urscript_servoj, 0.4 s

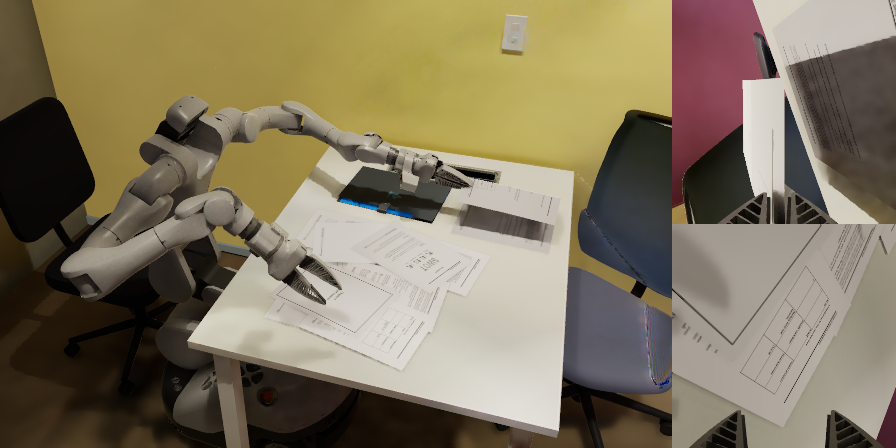R joints -97 -79 50 -139 -7 -15 71, 505 -277 153, 70 17 -69, 59 39 70, 46. L joints 60 77 18 -118 37 29 -25, 717 407 112, 97 7 -25, -26 33 -91, 9. Camera 932 -1404 1175, -28 78 -56, 94 34 0
servoj([-1.6939, -1.3806, 0.8707, -2.4322, -0.1140, -0.2678, 1.2311]) # right
rq_move(157) # right
servoj([1.0544, 1.3514, 0.3147, -2.0617, 0.6466, 0.5007, -0.4416]) # left
rq_move(235) # left

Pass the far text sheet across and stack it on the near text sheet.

rq_move(155) # right
servoj([1.0849, 1.3248, 0.3147, -2.0429, 0.6324, 0.5028, -0.3898]) # left
rq_move(255) # left
